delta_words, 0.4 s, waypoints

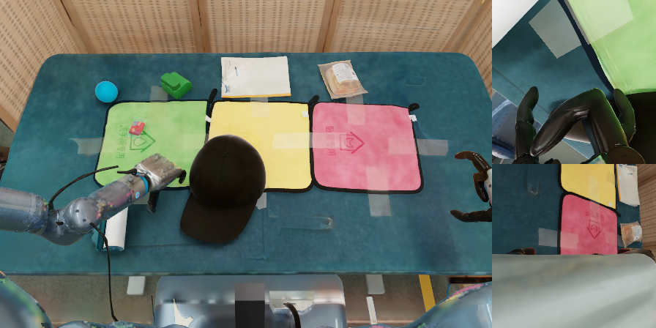R 401 611 303, -51 71 49, 2 -55 83, 96, tips -18 78 133, -24 158 136, -35 86 99, -47 84 79, -64 80 72. L -198 810 378, 21 92 -34, 53 19 83, 95, tips 36 76 129, 48 157 129, 46 83 83, 57 81 65, 70 83 52. Camera 844, 0 87 50, 100 0 0

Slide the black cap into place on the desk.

R close 1 L right 34 down 2 near 16 tipnear 1 cw 3
